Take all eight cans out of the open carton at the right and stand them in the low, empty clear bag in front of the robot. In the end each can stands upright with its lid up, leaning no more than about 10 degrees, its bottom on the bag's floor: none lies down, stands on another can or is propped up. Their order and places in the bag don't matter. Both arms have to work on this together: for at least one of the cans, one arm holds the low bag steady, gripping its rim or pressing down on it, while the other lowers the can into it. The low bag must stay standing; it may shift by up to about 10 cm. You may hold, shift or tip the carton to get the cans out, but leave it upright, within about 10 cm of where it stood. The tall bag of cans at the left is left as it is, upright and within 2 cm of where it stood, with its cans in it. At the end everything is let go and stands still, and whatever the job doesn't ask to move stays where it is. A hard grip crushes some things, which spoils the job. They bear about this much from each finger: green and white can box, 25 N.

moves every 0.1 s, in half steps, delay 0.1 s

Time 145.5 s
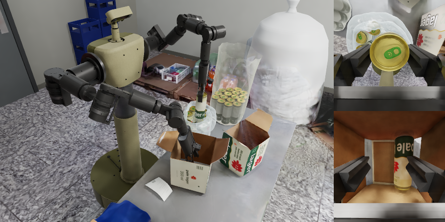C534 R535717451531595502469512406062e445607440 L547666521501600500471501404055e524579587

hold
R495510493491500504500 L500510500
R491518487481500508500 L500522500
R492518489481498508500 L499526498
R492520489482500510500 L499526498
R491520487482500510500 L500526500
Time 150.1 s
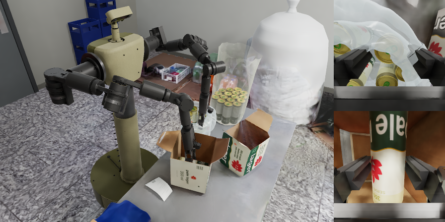C534 R531711446516596477470483406055e452604454 L550703514501600500470500405062e534600582

R503392498509500496490 L486428500491502494515
R503392498509502496490 L474426498482504488515
R503394501509502496490 L472422495479508488511e506404564
R504394502509500496490 L471420493479508488500e500418563
R502416520512506499490e492462523 L472422495478506486500
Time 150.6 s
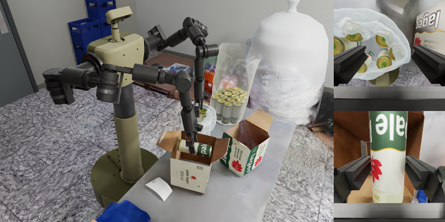C534 R531686446519597485470492405055e447592452 L545686513508599488467491406075e533582592

R501438536514512503490e502474535 L471422496478506486500
R501444565519516504490 L471422496479508488500
R501446585524522503490 L471424496479506488500
R500468563525524505490 L481446496484504491500
R501490536526524506490 L488466496491504494500
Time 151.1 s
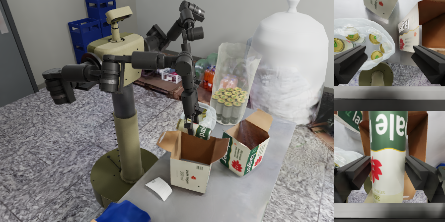C534 R532668462516599502454510412056e448588459 L536665512517593468460477412075e528564607

R500500532526524506490 L490474500494502495500
R499502530526524506490 L489474498492502496500
R502500530526524506490 L489476498492502496500
R501500529526524506490 L490474500492502496500
R498502533526524506490 L490474500495502496500
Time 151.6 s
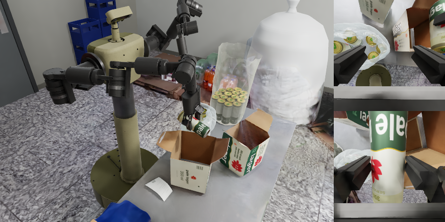C534 R532669469513596523433526430056e452595461 L533659512521590461457473414075e525559612

R501500529526524506490 L489474498495502496500
R499500527526524506490 L487476499492502496500
R501500529526526506490e478494447 L488476501492504496500
R501498526527524503490 L490474500492504496500
R500498524527524503490 L489474498492502496500
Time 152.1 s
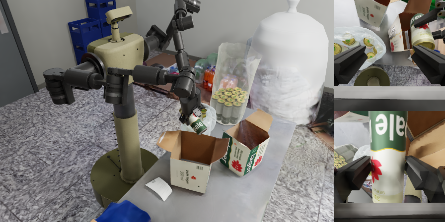C534 R531669477515589543417536457056e449597453 L530652512523586455454469417075e522555617

R502496523526526506490e474488462 L489474498494502495500
R501498526526524506490e476486468 L489474498494502495500
R500498522525526505490 L490474500493502497500
R502494523525526505490 L490476500493502497500
R502494510514514503490 L494486499
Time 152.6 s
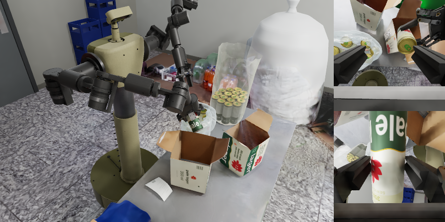C534 R532669485524577559408538488056e442595441 L528645512525583450452466419075e519552621

R501492509507504500490 L497496499
R501490519506504501490
R501494512e496488505
R502474538511510502490 L484468499491502494500
R502452569521520505490 L471434496482506488500
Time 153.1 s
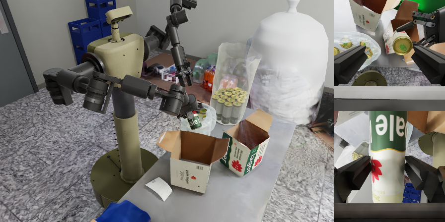C534 R532667489526574562407537494056e440594438 L527643512526581448451465420075e517551622

R501468543513512501490 L482456498487504492500
R501492509 L497490499
hold
hold
hold
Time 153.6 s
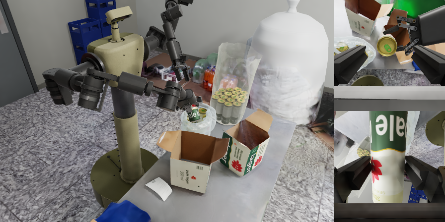C534 R532662496529570566407536503056e436590437 L523636511528576442448461424075e513548627

R495476511
R489454520
R487442526497500499490
R484438530
R484444533
R484452533
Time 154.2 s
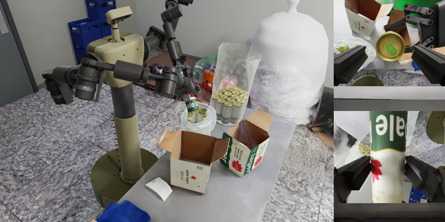C534 R528648502530570564407536503056e433581439 L523636511528576442448461424075e513548627

R491474518
R499494506e496488508
Re497492507
hold
hold
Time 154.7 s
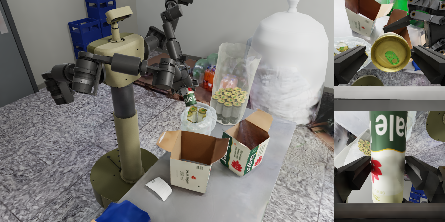C534 R527645505530570565407536504056e431577441 L523636511528576442448461424075e513548627

L500500500500500500465
L500500500500500500465
L500500500500500500474
L500500500500500500488
L500500500500500500488
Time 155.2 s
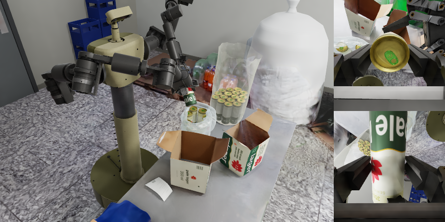C534 R527645505530570564407536504056e431577441 L523636511528576441448461424054e513548627

L500500500500500500488
R500500500500500500523
R500500500500500500523
R500500500500500500519
R499502498500500500506
hold
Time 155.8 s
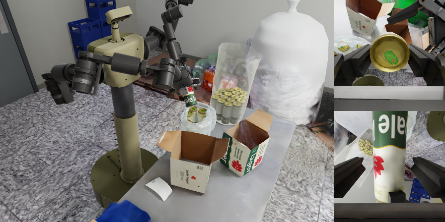C534 R527644505530570565407536504076e431577441 L523637512528577443448462423054e513549627

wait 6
L509508503506498501490e504502495
L535530515515490504490e507508478
L562558530526482509490e509514460
L576578542536478514490e511522442
L574586551540478519490e513530430
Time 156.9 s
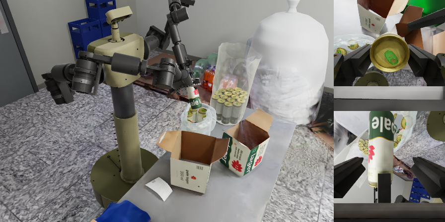C534 R527644505530570565407537504076e431577441 L535647517529587460459474413054e515552619

L559588557542480525490e514536425
L539578553538484527490e511544422
L521566541534490528490e511548424
L507550527527496528490e508548431
L497538517519502523490e506542445
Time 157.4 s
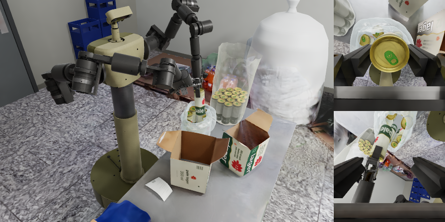C534 R527644505530570565407537504076e431577441 L545666529509599494472497404054e517562601

L491524508513504518490e504534461
L493512505507502510490e503520476
L497506502e500506493
hold
hold
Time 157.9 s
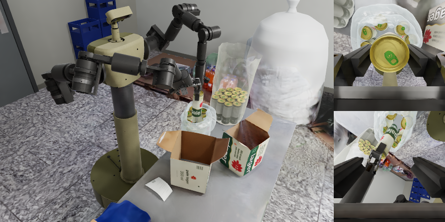C534 R527644505530570565407537504076e431577441 L545669530501600500470501405054e518568594

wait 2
L499512498
L499524498
L500528500
L501528502
L500520500e521508505
L500520500e523510506
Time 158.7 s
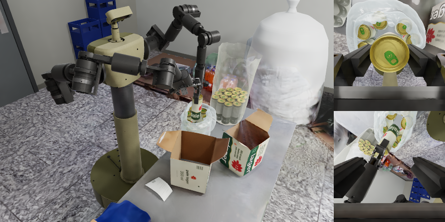C534 R527644505530570565407537504076e431577441 L544675530501600501470501405054e519569593

L500526500
L500528500
L500528500
L500528500
L501528502
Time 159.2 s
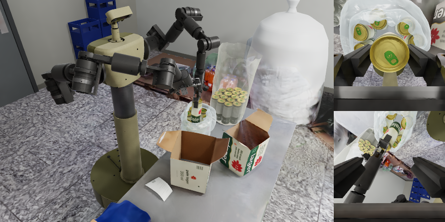C534 R527644505530570565407537504076e431577441 L544683530500600501470501405054e523572593

L501526502e521512502
L500524500e521512502
L500526500
L500528500
L500528500
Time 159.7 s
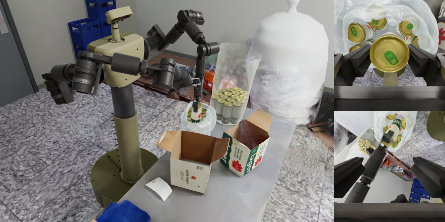C534 R527644505530570565407537504076e431577441 L544690530501600501470501405054e526575592

L500528500
L501528502
L500528500e517514500
L500526500e520516501
L500524500
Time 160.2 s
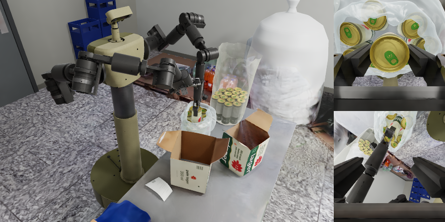C534 R527644505530570565407537504076e431577441 L544697531501600501470501405054e528578591

L500526500
L500528500
L501528502
L501528502
L500528500
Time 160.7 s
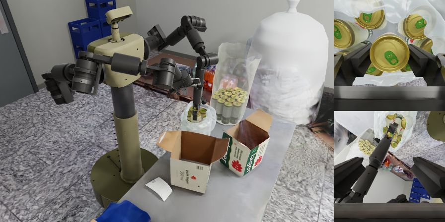C534 R527644505530570565407537504076e431577441 L544705531500600501470501405054e531582589

L500528500
L501528502e517518500
L501522502e518516502
L500522500
L500526500
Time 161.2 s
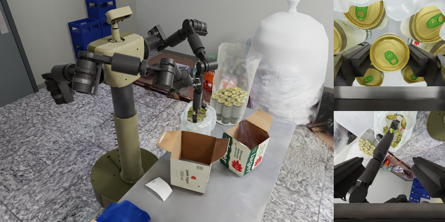C534 R527644505530570565407537504076e431577441 L544712531501600501470501405054e533586588

L500518500
L500504500
hold
L502500499498500501514
L500502500498500501510
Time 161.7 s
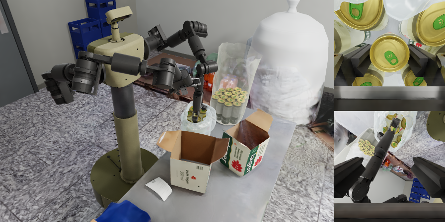C534 R527644505530570565407537504076e431577441 L545714531500600501470501405055e534587588

L500500500500500500507
hold
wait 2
L500470500
L500438500
L500428500
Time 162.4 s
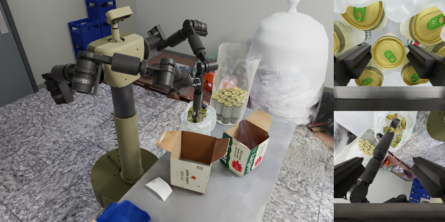C534 R527644505530570565407537504076e431577441 L545708531501600500470500405062e533584590

L500428500
L497424507500500500515
L492420513500500500515
L490406517500500500512
L488396521
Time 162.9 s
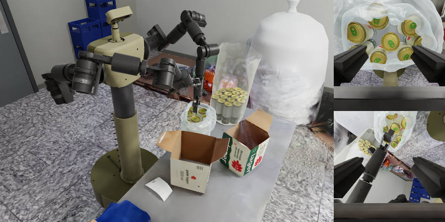C534 R527644505530570565407537504076e431577441 L544686533501600500470501405075e529573597

L486392522
L486392522
L494440512
L499486503
hold
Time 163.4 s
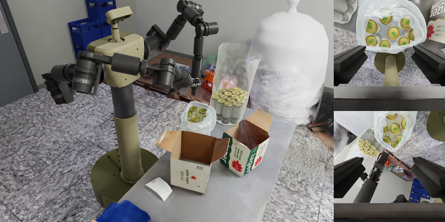C534 R527644505530570565407537504076e431577441 L541666537500600500470500405075e525564604

hold
hold
hold
hold
hold
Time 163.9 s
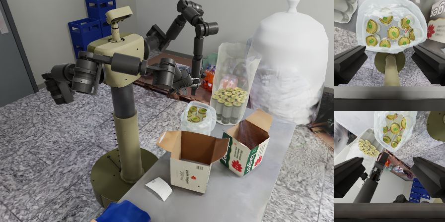C534 R527644505530570565407537504076e431577441 L541666537500600500470500405075e525564604

hold
hold
hold
hold
hold
